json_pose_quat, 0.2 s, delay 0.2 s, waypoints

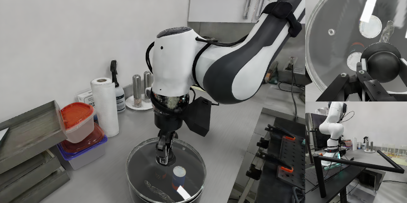R 431 368 160, -1 0 -100, -33 94 0, 46. Camera 246 656 523, 56 -68 -48, -77 -64 1
{"arm": {"position": [0.431, 0.368, 0.160], "rotation": [0.003, 0.167, -0.986, -0.001], "gripper": 0.046}}

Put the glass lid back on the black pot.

{"arm": {"position": [0.428, 0.365, 0.150], "rotation": [0.001, 0.169, -0.986, -0.003], "gripper": 0.006}}
